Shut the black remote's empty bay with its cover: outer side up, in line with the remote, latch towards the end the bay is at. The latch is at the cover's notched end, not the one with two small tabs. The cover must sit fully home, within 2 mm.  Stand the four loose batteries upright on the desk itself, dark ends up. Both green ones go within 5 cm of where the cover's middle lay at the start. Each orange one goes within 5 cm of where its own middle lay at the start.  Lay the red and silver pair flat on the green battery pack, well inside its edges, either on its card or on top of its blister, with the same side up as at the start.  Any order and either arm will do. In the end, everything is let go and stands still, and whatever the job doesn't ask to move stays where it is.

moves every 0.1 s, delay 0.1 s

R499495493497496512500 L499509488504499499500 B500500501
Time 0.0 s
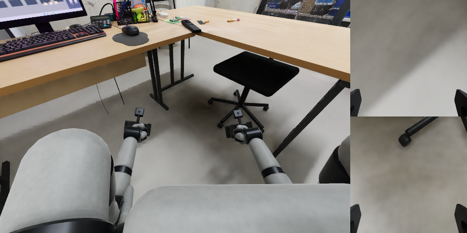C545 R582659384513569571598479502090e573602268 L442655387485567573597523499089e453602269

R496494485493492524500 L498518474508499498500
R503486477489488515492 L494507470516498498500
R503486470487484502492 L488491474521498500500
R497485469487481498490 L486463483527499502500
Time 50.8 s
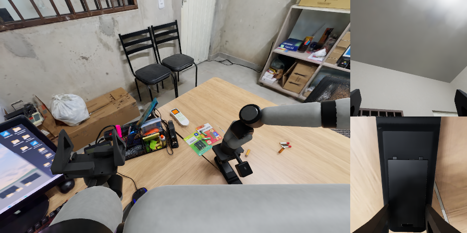C546 R548643321502600499407502465038e601538287 L455553294518405526596523518089e463603210

hold
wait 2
R500495500
R500490500
R501493495500499500478
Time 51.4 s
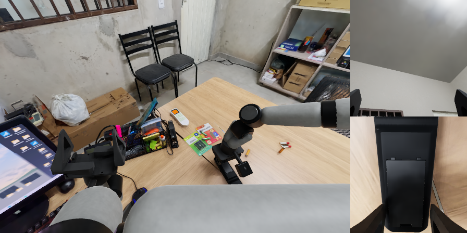C546 R547642320501600497406500465042e602537287 L455553294518405526596523518089e463603210

R505496492501500500478
R507500490501500499489
R506501493
R503503498500500499494
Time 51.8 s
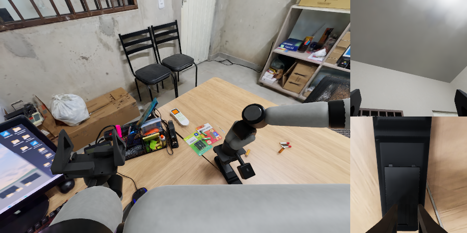C546 R548640318501600498407500464019e603536285 L455553294518405526596523518089e463603210

R502505501501500500493
R501506500501500500495
R501506501
R500507499
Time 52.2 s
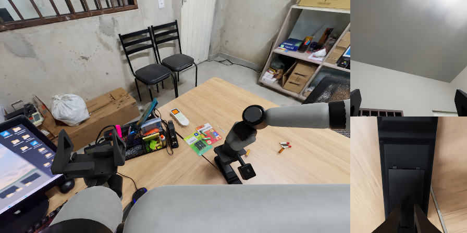C546 R548641318502600499407501464012e603536285 L455553294518405526596523518089e463603210

R500507500
R499505500
R499503500
hold
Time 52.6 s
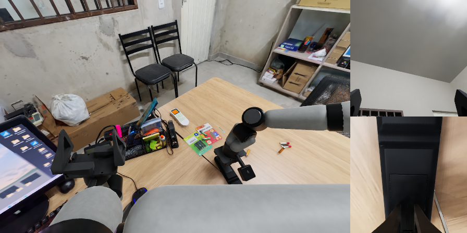C546 R549643318502600499407501464012e603538285 L455553294518405526596523518089e463603210

hold
hold
hold
hold
hold
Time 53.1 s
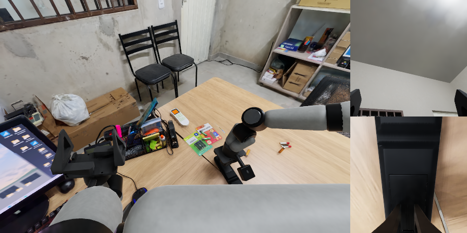C546 R549643318502600499407501464012e603537285 L455553294518405526596523518089e463603210

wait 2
R500496499
R500491499
R500481499
R500473498
R509475505503509499508
R517482508506518499508
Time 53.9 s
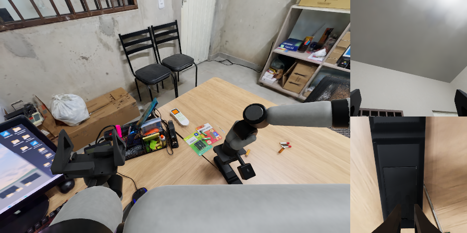C546 R547637318499600499405499468015e605534283 L455553294518405526596523518089e463603210

R530490513508527500514
R538494515509531500509
R543498517509533498514
R542502514508533498509
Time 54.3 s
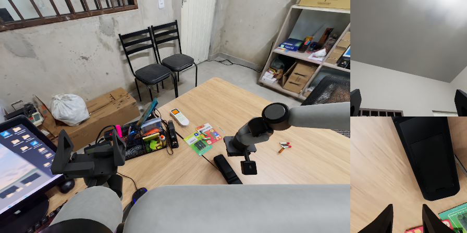C546 R560634326501599514400500508031e610529275 L455553294518405526596523518089e463603210

R541505513508532497505
R541505513508532496500
R534506509507532495500
R528507507506532495500
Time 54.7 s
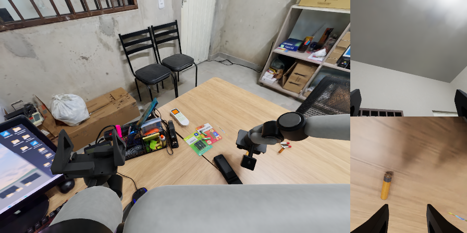C546 R575636333513596524415499552036e613529270 L455553294518405526596523518089e463603210

R514511501502519497500
R504514497499506499500
R497508498
hold
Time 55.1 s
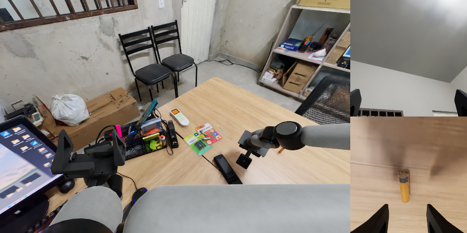C546 R579641332519596523424500565036e613532270 L455553294518405526596523518089e463603210

R501497502
R501497502
R501497501
R500498501
R500498500
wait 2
R502504500500498499500
R503509501500497500500
R502508501
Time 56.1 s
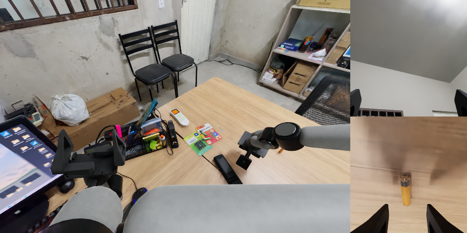C546 R580642333520595523424500565036e613533270 L455553294518405526596523518089e463603210

R498508499
R496507501
R497508502
R498505502
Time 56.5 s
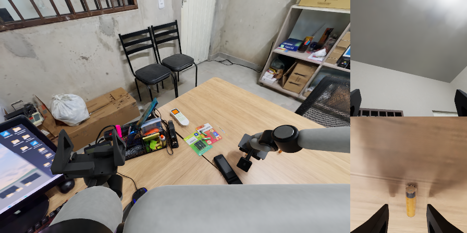C546 R580646332520596522423501564036e612535271 L455553294518405526596523518089e463603210

R497503503
R497503502
R498503502
R498502502
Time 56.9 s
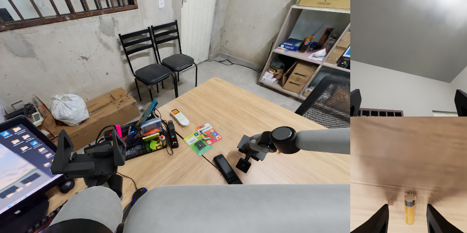C546 R580648332520596522423501564036e612537272 L455553294518405526596523518089e463603210

R498502503
R498503503
R499503503
R499501502
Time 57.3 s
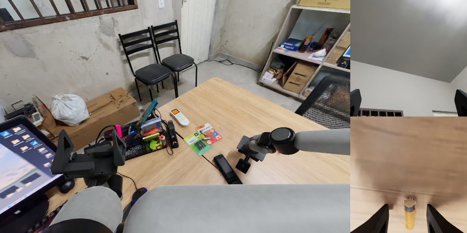C546 R580648332520596522423501564036e612537272 L455553294518405526596523518089e463603210

R499501502
R499501502
R499501502
R499501502
R499501502
R499501502
R499499502
R499497502
R499498502501500500465
R499498502501500500465
R500498501501500500478
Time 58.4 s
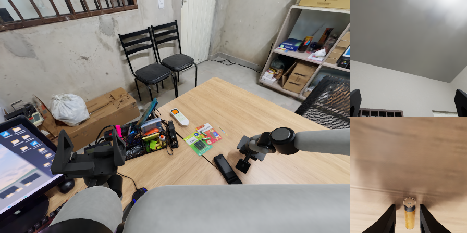C546 R580648332520596522423501564016e612537272 L455553294518405526596523518089e463603210

R499498501501499501492
R499499501501499500492
R498500501501499500492
R499496501
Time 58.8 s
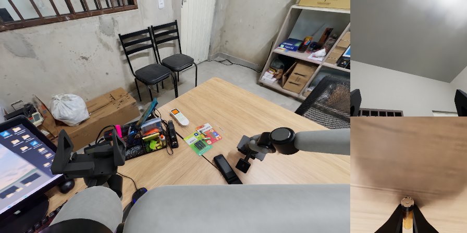C546 R580648332520595523423501563009e612537272 L455553294518405526596523518089e463603210

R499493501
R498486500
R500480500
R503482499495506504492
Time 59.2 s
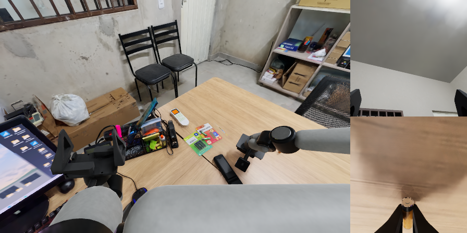C546 R578644334518595525422498563009e612535272 L455553294518405526596523518089e463603210

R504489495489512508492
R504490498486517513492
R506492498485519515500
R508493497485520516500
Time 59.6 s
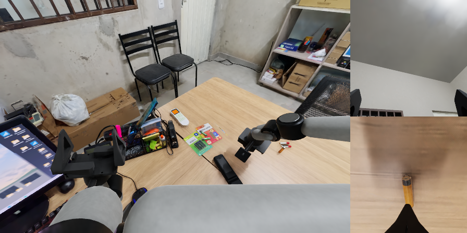C546 R578640333506599509434497575000e613533271 L455553294518405526596523518089e463603210

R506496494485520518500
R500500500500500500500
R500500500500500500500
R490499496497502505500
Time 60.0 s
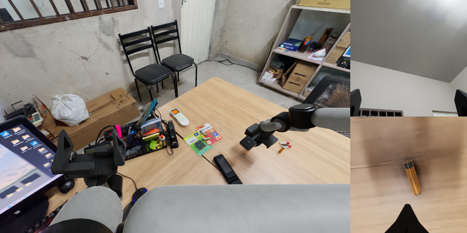C546 R581638333495600498447499585000e614532270 L455553294518405526596523518089e463603210

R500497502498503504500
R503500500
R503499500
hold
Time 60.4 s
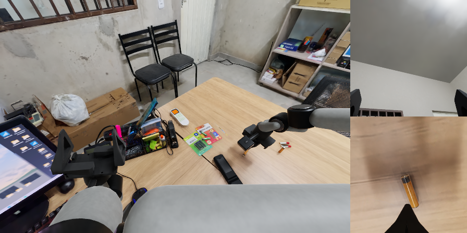C546 R578638333490599496449498586000e614533271 L455553294518405526596523518089e463603210

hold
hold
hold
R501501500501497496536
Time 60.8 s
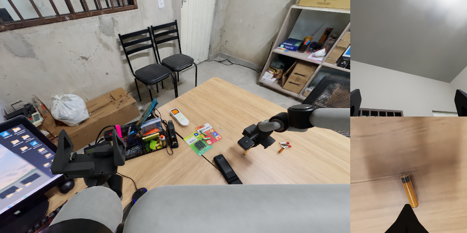C546 R578638333490599496449498586000e614533271 L455553294518405526596523518089e463603210

R501503500503494492536
R499505499504493491529
R494505497504492492509
R496504499505492492500
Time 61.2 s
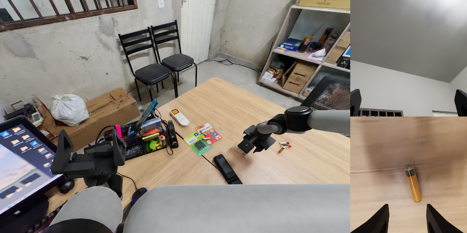C546 R580640333500600501443499582036e613533271 L455553294518405526596523518089e463603210

R497503500505492493500
R496504499506492493500
R496504499506492493500
R494504500507492494500
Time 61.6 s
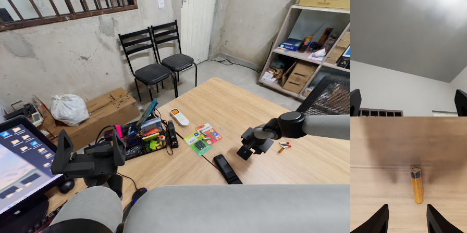C546 R581642333511599508435501576036e613533271 L455553294518405526596523518089e463603210

R494503502507492494500
R494503501507491495500
R494503500507491495500
R495506500505495497500
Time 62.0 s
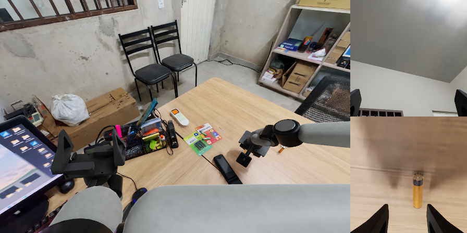C546 R581644333519596519427501568036e613534271 L455553294518405526596523518089e463603210

R494507500
R495508501
R498507500
R498505500
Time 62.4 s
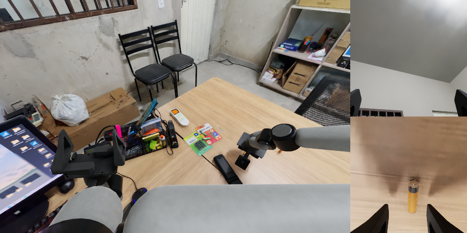C546 R580645334520595522425501566036e612536272 L455553294518405526596523518089e463603210

R496504500
R497504500
R498504500
R498504500
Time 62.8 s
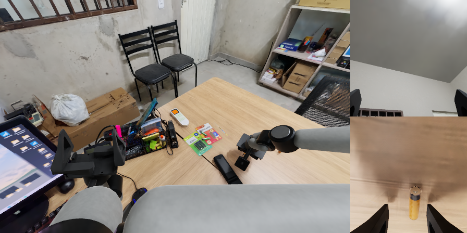C546 R580647333520595522425501566036e612537272 L455553294518405526596523518089e463603210

R497506500
R497504500
R497502500
R497500500
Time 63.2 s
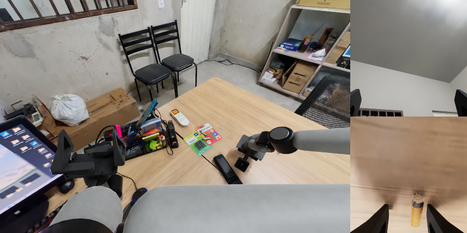C546 R580648333520595522425501566036e612538273 L455553294518405526596523518089e463603210

R497500500
R497500500
R497500500
R498500500
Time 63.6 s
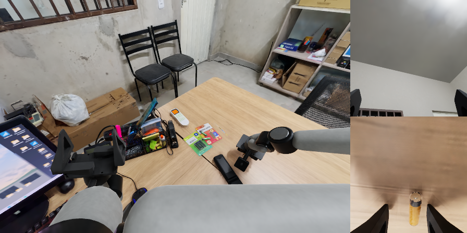C546 R580648334520595523425500566036e612538273 L455553294518405526596523518089e463603210

hold
hold
hold
R500499500500500500465
R500499500500500500465
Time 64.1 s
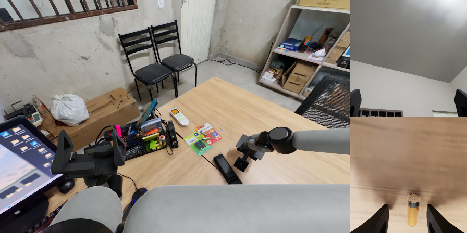C546 R579648334520595523425500566023e612538273 L455553294518405526596523518089e463603210

R500499500500500500478
R500499500500500500492
R500499500500500500492
R500499500500500500492
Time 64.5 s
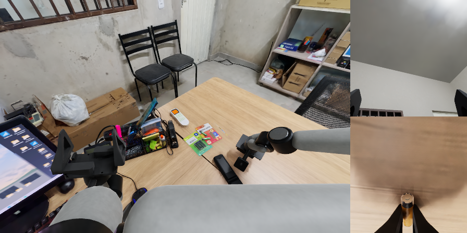C546 R579648334520595523425500566009e612537273 L455553294518405526596523518089e463603210

R500496500
R500493500
R500486500
R501480499
R504482499495507504492
R506488496489514508492
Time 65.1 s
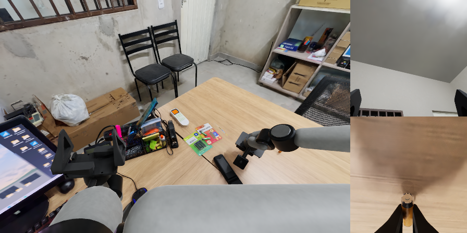C546 R578644334517596523425498566009e612535272 L455553294518405526596523518089e463603210

R506489498487519513492
R508491497485522515492
R511494495485524517492
R509496494487524518492
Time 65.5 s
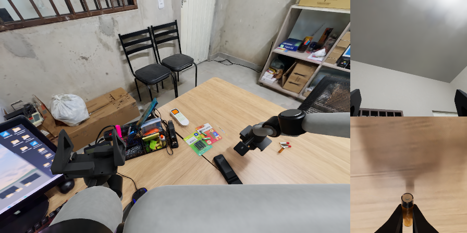C546 R578640334500600504445497584009e613533271 L455553294518405526596523518089e463603210

R508496494489523520492
R508496495491523521492
R509496496493523521492
R508497497495523522492
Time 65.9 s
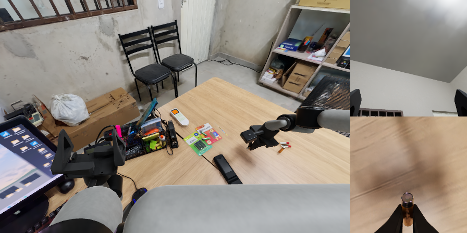C546 R580638333471595493476499597009e615534269 L455553294518405526596523518089e463603210

R507497498498523522492
R508497498499524522492
R508498498501524522492
R509498499503524522492
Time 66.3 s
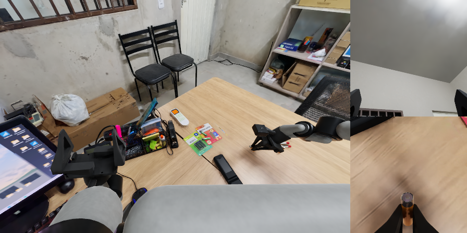C546 R581637332441581505508500600009e617536265 L455553294518405526596523518089e463603210

R508499499505523522492
R509499499506523521492
R508500500509524520492
R508501499510524520492
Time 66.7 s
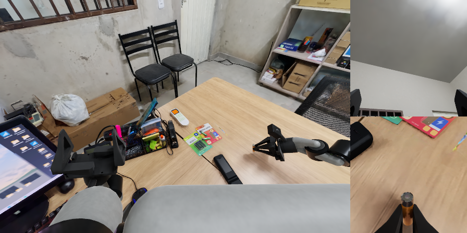C546 R583636333425558533540499592009e618542261 L455553294518405526596523518089e463603210

R507505498511523519492
R506508498512523518492
R500510500508514511492
R498513499503505504492
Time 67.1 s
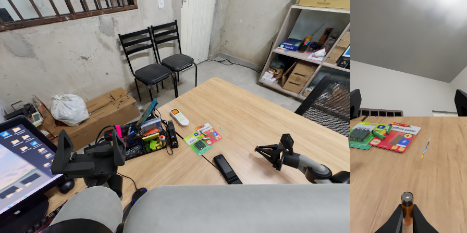C546 R585639332430530564568501574009e618552258 L455553294518405526596523518089e463603210

R501508502
R503504504
R501503502
R499503501
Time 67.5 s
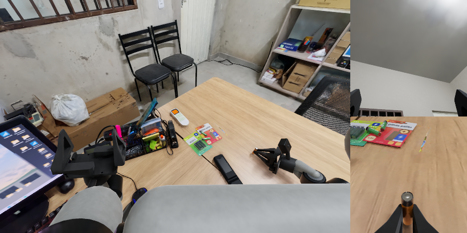C546 R586642333431530566569500573009e617557258 L455553294518405526596523518089e463603210

R498502500
R500501501
R501500501
R500500500
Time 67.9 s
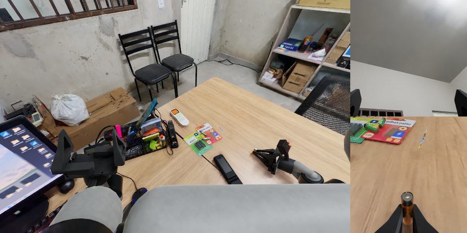C546 R586644333431530566569500572009e616559259 L455553294518405526596523518089e463603210

hold
hold
hold
hold
R500500499
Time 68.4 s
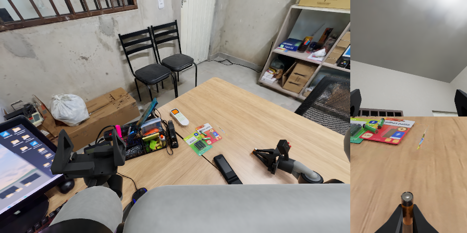C546 R586644334431530566569499572009e616559259 L455553294518405526596523518089e463603210

R501499500499501500492
R501499501499501500528
R501498502500501500528
R500498502500501500524
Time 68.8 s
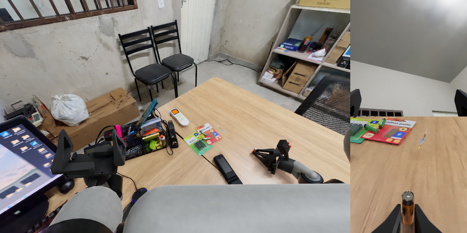C546 R586644333431530566569499572022e616559259 L455553294518405526596523518089e463603210

R501498502500501500505
R501498502
R500498502
R500498501
R501492499
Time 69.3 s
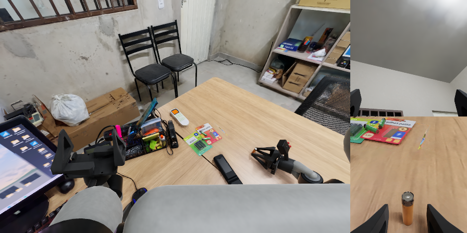C546 R585644334431529566569500572036e616559259 L455553294518405526596523518089e463603210

R501486496
R503477493
R505469493
R499475499496496493500
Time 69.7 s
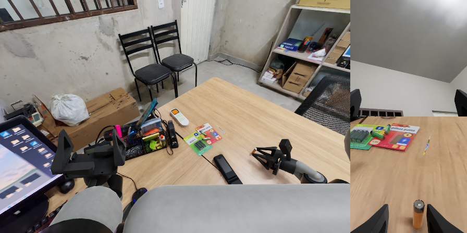C546 R584639331431530566569501572036e618553258 L455553294518405526596523518089e463603210

R494485504490492487500
R481489513487487481500
R472490516486485478500
R465490520487484477500
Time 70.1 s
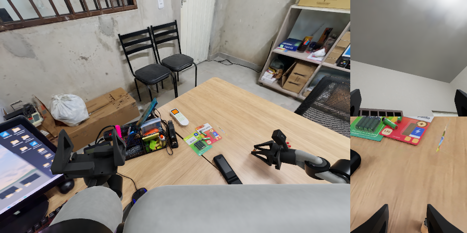C546 R580636331432554550559501580036e619540259 L455553294518405526596523518089e463603210

R460492521488483477500
R454494520488482476496
R451496519489482476500
R449496520491482476500
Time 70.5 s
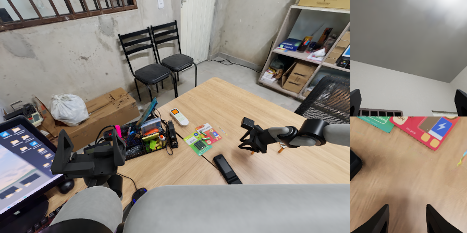C546 R567635339450583524542499591033e615535267 L455553294518405526596523518089e463603210

R449497520492482476500
R448498519493482475500
R451499520494483474500
R453500518496483473500
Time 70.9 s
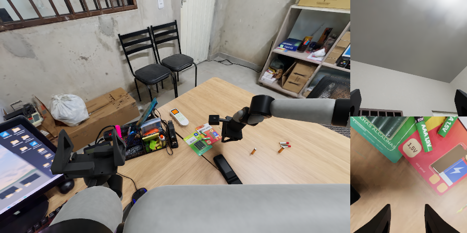C546 R550636346481598505520499598032e602539286 L455553294518405526596523518089e463603210

R453499518497482473500
R460500515499482473500
R467500514501482473500
R479505508500489484500
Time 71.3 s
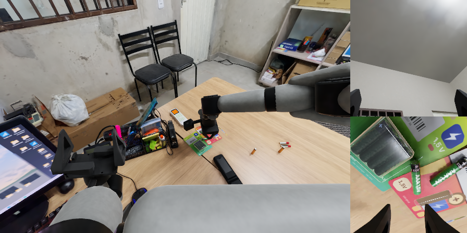C546 R536638352520598501496499600032e577540303 L455553294518405526596523518089e463603210

R489508503500497495500
R500507500
R504504500
R502500500
